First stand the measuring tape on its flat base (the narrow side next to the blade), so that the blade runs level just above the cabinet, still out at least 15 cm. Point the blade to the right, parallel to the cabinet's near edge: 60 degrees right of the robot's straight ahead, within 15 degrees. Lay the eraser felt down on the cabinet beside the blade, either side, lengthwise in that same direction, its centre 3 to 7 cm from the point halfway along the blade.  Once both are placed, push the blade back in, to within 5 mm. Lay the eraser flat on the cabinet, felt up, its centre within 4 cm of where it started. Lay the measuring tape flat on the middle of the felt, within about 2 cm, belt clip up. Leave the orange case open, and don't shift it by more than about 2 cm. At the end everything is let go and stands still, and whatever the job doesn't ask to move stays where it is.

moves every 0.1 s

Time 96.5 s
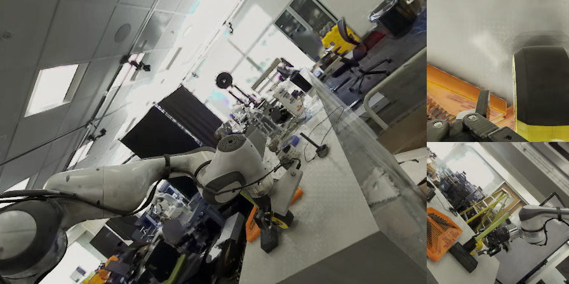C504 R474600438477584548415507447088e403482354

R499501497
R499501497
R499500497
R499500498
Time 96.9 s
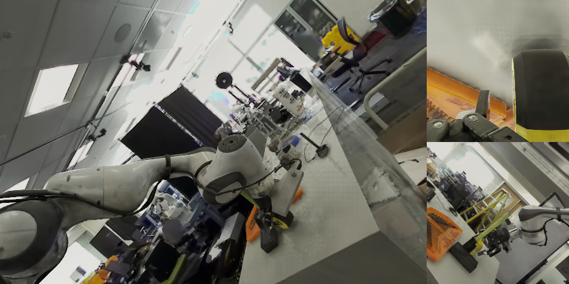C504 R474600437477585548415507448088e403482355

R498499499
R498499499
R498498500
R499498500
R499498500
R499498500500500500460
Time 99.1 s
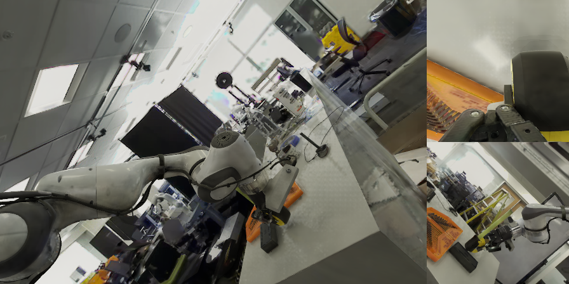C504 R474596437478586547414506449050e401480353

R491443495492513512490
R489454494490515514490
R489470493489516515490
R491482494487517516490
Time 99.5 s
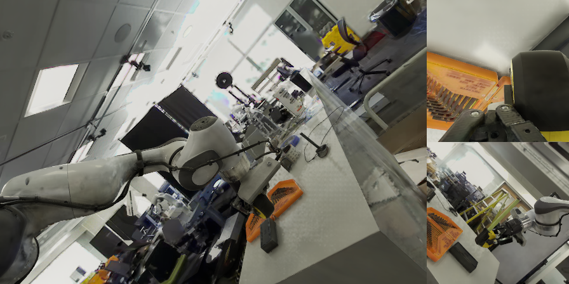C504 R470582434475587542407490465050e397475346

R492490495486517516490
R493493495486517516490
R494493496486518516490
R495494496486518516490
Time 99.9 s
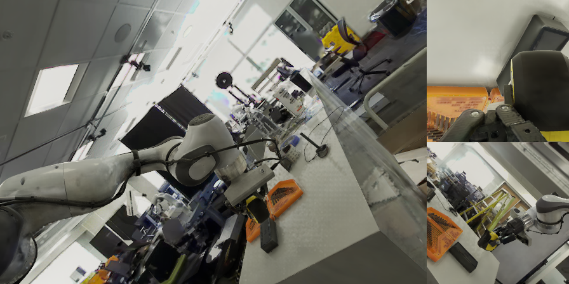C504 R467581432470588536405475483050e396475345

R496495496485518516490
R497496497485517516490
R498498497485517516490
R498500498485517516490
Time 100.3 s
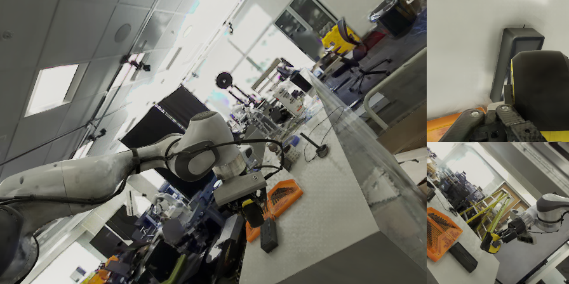C504 R463579429462587530410458508050e397475346

R498501498484517516490
R498502498484517516490
R498502498484517516490
R499502497484517516490
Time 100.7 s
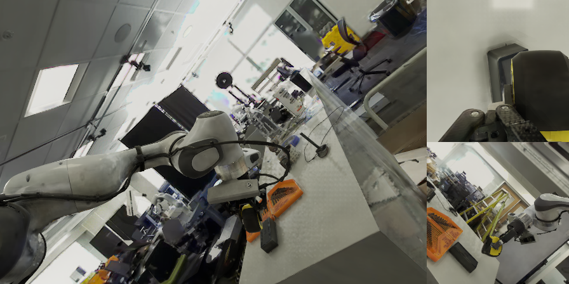C504 R460581427455585526420448531050e398477348

R498502497484517516490
R498501497485518516490
R498501498485518516490
R497501499486518517490
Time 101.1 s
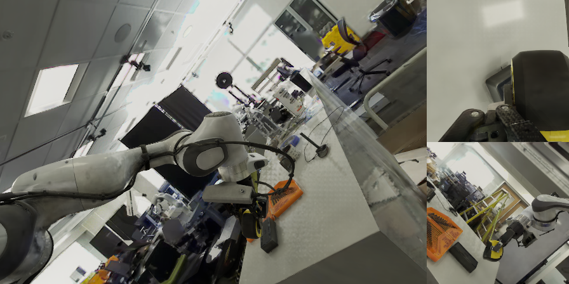C504 R457582424448583522435445553050e400478350

R497500500487518518490
R497500501487519518490
R498501500487519518490
R498501500487519518490
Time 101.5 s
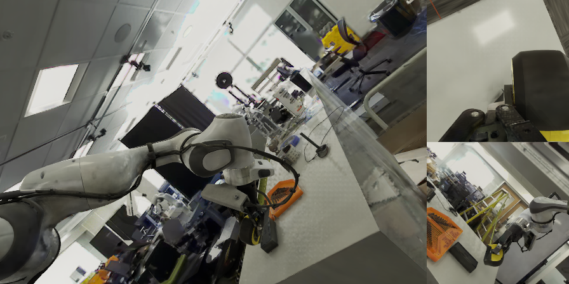C504 R454584421441578521456446572050e401479351

R497500500487519518490
R497500500487519518490
R497500500487519518490
R496501500487519518490
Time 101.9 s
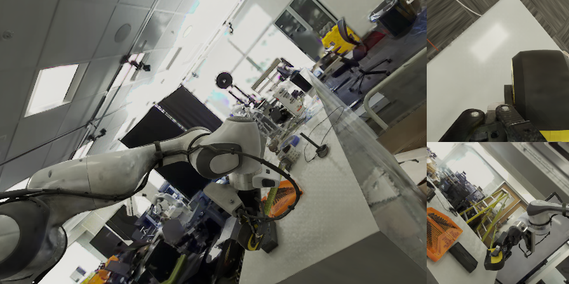C504 R452585419434572523478453585050e403481352

R495501499487519518490
R494501499487519519490
R493502498487520519490
R492502497488520519490
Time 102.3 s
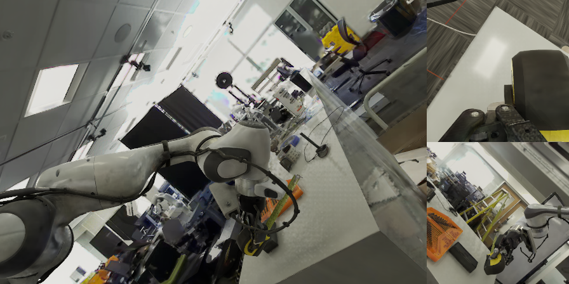C504 R450587418430567525498463593050e405482353

R492503497488520519490
R492502496488520519490
R492502497488520519490
R492503497488520519490
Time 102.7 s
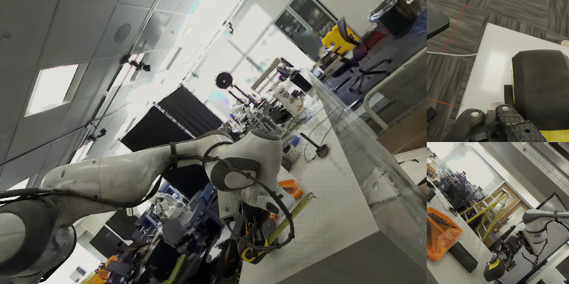C504 R447590415426560532524479595050e406482353

R492505497488520519490
R492508497488521519490
R495505499492515514490
R498506501496510511490
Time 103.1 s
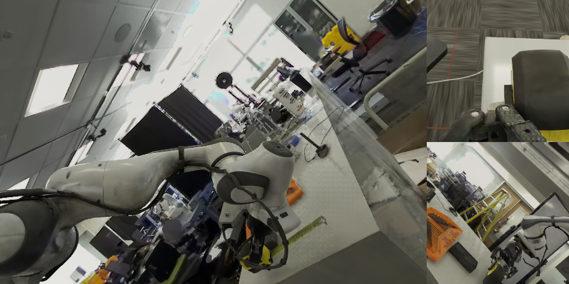C504 R444593413425555537541494591050e407483353

R502506504499507507490
R504507505500505506490
R505507505500505505490
R506508505500504505490
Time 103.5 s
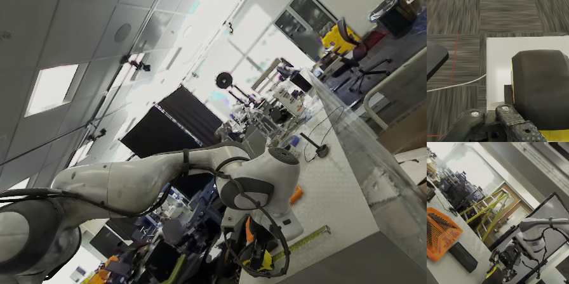C504 R442596413424553538544499590050e407484354

R506508506500504504490
R507508506501504504490
R507507506501504504490
R507504507501504503490
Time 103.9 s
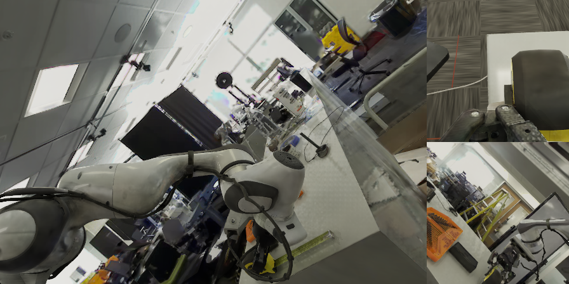C504 R442599412424552538545501589050e408485355

R507502507501503503490
R507500507502503502490
R507499507502503502490
R508499507502503502490
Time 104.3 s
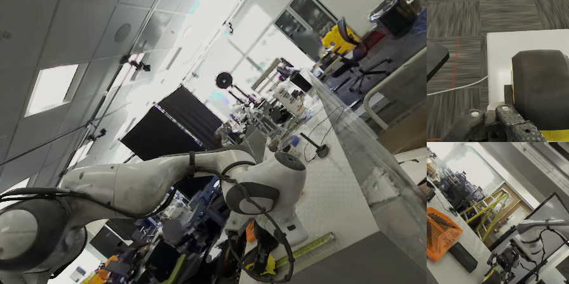C504 R442599412424552539546501589050e409485355

R507499507502503502490
R507499506502502502490
R505500504
R504499503
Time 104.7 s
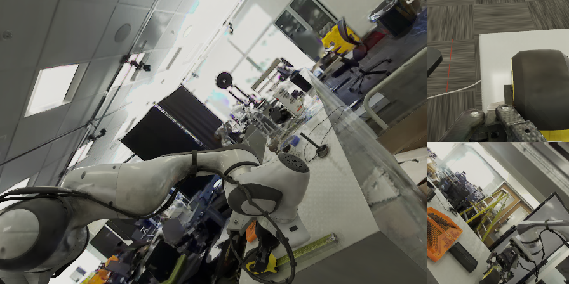C504 R444599413424550542549500587050e410486355

R502499502
R501499502
hold
hold
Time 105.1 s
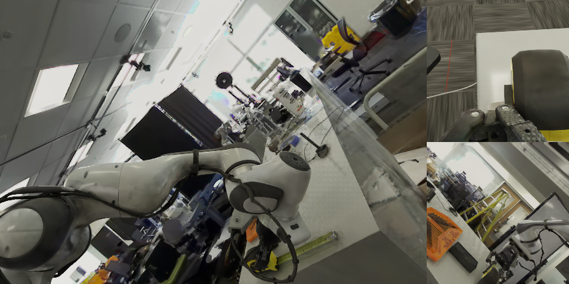C504 R444599414424550542548500588050e410486356

R499499499
R499499499
R499499498
R499499499
R499499499
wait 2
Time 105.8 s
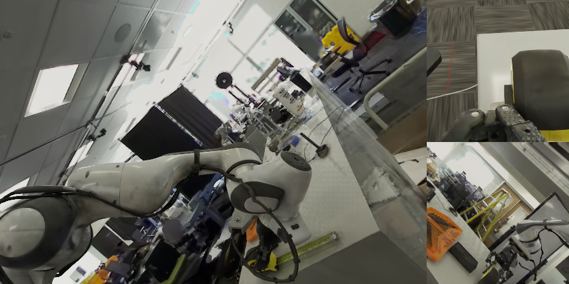C504 R444599414424549541548500588050e411487356

R500499499500500500522
R500499499500500500522
R500499499500500500522
R500500499499501499515
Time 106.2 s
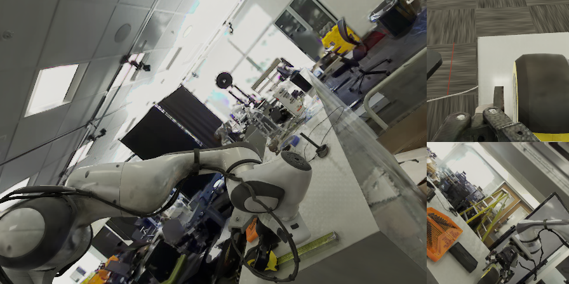C504 R444598414423549541547500588069e411487356

R500502499499501499506
R500502499
R500502499
R500502499
R500502499
R499502500
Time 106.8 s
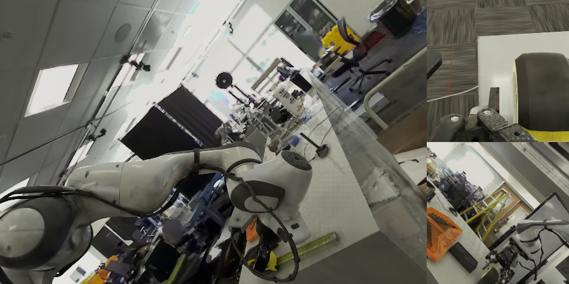C504 R444598414423549542548501588072e411487356

R499502500
R499502500
R507484495
R516467490
R526447486499501499500
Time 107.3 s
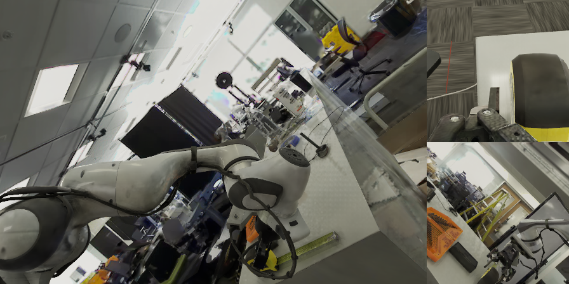C504 R446597414424550542549500587072e410486355

R532432483498501499500
R530431489493506498500
R525437496488511497500
R515452505485514496500
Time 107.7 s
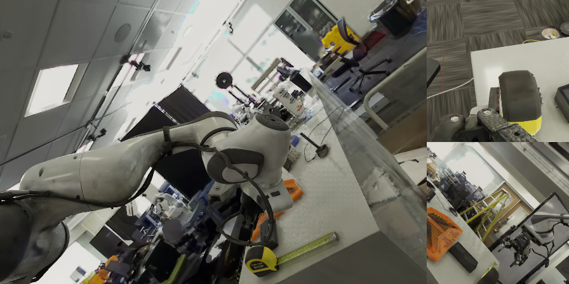C504 R456576411430555546558504582072e405479346

R508466511482516494500
R503479516481517493500
R498486517481518493500
R496490517482518493500
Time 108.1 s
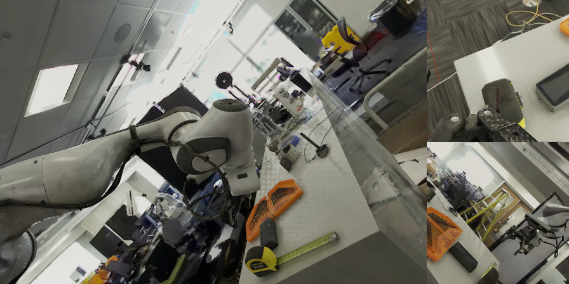C504 R459568416443568547572513568072e397473339

R495491516482519493500
R495492515482519493500
R495492516482519493500
R495493516482519492500
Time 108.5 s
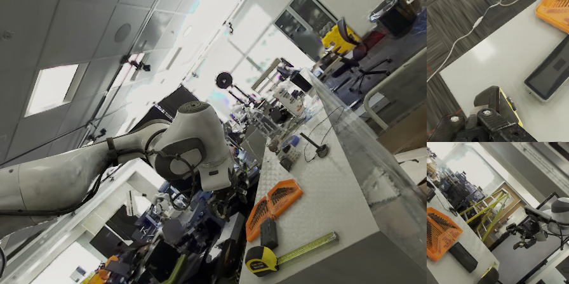C504 R459565422458580544586519548072e391470333

R496494517482519492500
R496495517482519492500
R497496518482519492500
R497498518482519493500
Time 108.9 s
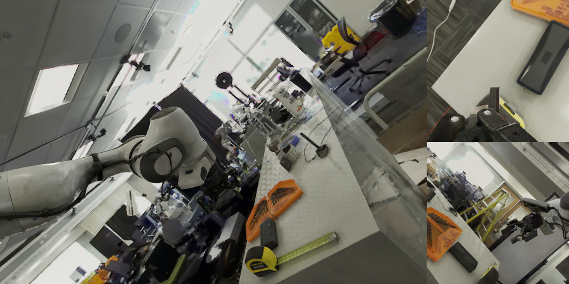C504 R458562428473589536595518525072e387469330

R498499518482519493500
R500500519482519492500
R503500520481519492500
R504502522481519492500
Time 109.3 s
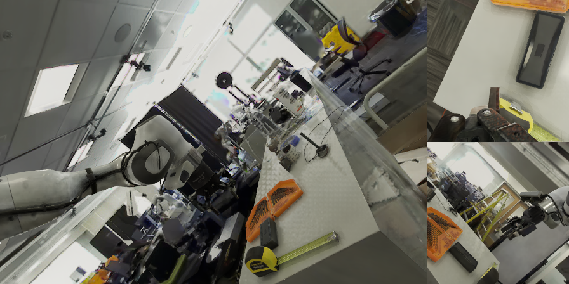C504 R456562431484595526599515505072e385469331

R506505524481519492500
R507515526480519492500
R507525526479518493500
R507533520482513495500
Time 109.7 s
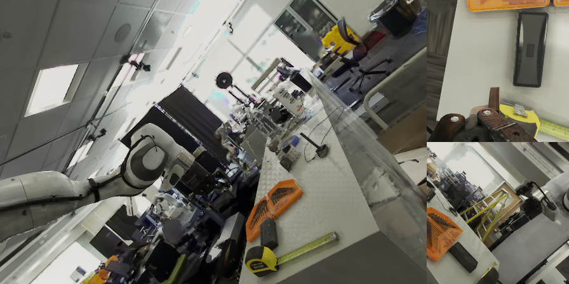C504 R455562437496599513598506482072e385470337

R508535513486508497500
R509533507490504499500
R509527504492502499500
R509521504494500499500
